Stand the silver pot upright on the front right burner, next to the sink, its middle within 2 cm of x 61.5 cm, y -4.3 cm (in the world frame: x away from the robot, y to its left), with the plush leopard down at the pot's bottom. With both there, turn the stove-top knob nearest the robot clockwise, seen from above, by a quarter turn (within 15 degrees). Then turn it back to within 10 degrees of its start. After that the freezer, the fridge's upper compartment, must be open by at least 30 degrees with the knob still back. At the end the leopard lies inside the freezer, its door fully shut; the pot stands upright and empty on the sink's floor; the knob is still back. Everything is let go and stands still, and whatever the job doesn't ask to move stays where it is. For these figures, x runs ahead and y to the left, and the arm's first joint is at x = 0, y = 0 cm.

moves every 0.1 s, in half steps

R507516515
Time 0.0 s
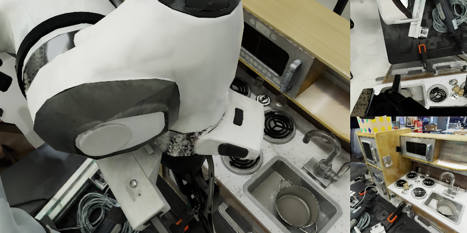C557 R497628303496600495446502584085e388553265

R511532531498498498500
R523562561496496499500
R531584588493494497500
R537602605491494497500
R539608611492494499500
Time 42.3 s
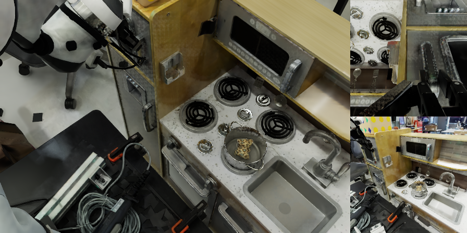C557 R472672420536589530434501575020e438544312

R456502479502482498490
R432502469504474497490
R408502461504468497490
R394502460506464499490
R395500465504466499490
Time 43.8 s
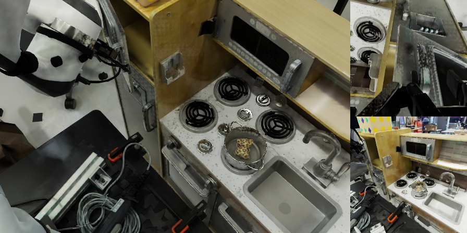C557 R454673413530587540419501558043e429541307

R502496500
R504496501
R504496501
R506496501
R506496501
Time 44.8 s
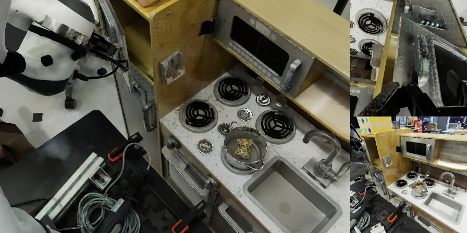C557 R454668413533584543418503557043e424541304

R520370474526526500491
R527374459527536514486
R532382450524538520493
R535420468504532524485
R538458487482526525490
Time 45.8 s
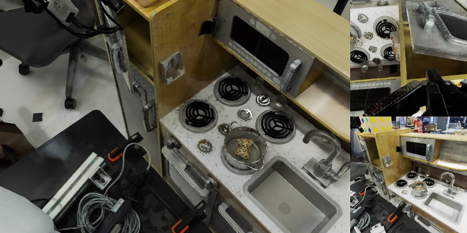C557 R466639414528592529439494579000e422539287

R522614531469502511500
R485604517475498510500
R454584506478494512500
R424554507478490514500
R402534509478488516500
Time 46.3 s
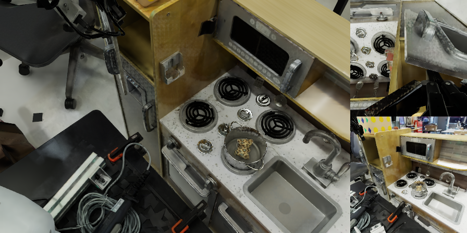C557 R461652419519596519437498577000e428540301

R393526513473486519500
R390524521471484521500
R396524534467482522500
R403528547465480522500
R423530548469482520500
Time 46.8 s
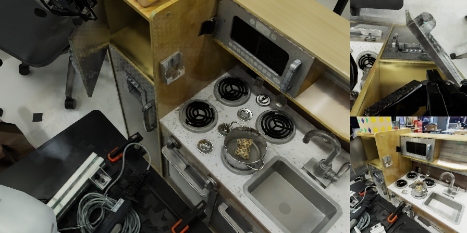C557 R441651423506599509428498570000e427541306

R441532545470486515500
R466534528475492510500
R484534515481496505500
R494530503484500503500
R497528496486500502500
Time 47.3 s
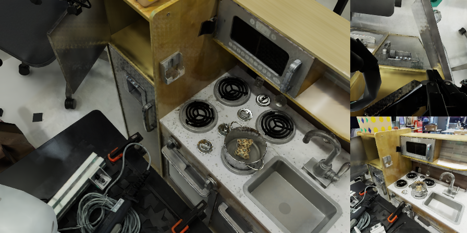C557 R436652429500600504425498566000e429543314

R499526492486500502500
R499524492486500502500
R499522494488500500500
R502518498492502499500
R504510499
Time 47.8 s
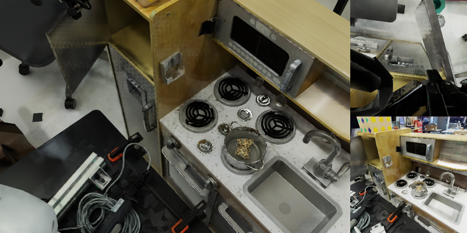C557 R435655428499600498425500566000e429544317

R504502501
R506498499
R504494497
R504496497
R503496495
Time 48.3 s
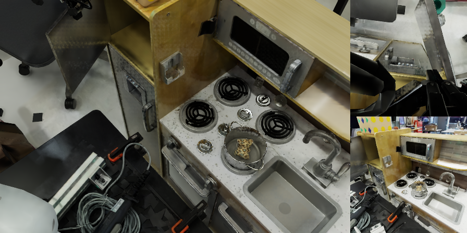C557 R435656428499600497425501566000e430545319

R503498495
R503498495
R501498496
R501498496
R501498496
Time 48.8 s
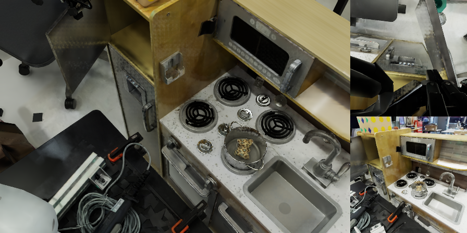C557 R435656428500600497425502567000e430545319

R499498496
R499498496
R499500494
R499500494
R499502494
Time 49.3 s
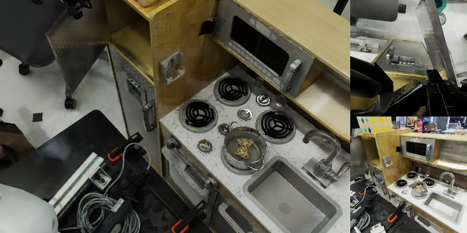C557 R436655428500600498425502567000e429545318

hold
hold
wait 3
R516500487502494500500
R533500470504490499500
R567500440508480497500
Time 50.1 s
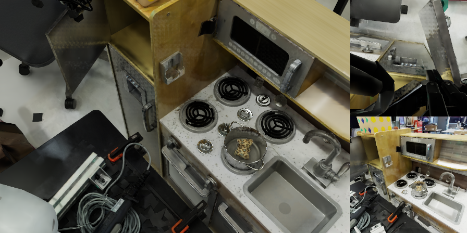C557 R437656425501600497424502565000e429544315

R595500415511472496500
R614500397513466496500
R620500386515464493500
R619506390513468496500
R614512397513474496500
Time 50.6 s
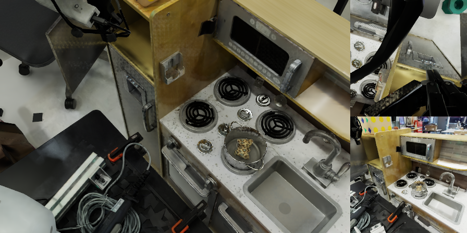C557 R458657408504600503415502552000e429540302

R617528415512484498514
R622540428510490498508
R626552442506498499513
R632560453504502499505
R635566460504506499511
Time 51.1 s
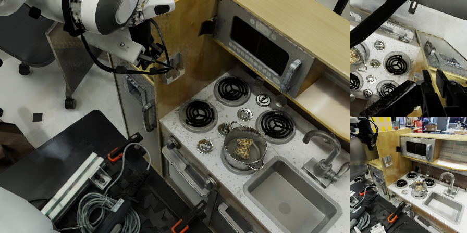C557 R478663394505600506414501551012e430540296

R640572466504506499510
R644576467502506500513
R644578467502508500507
R647576470502508500513
R650576474502508500506
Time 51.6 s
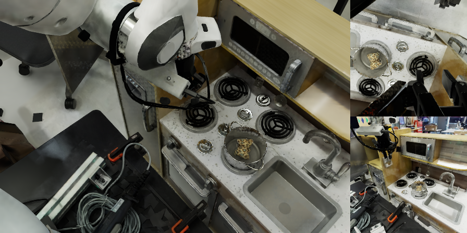C557 R503676382506600506418501558033e439542305

R652578476502508500512
R654580477502508500506
R649590482502508498510
R646598487504506497500
R637614497503506495507
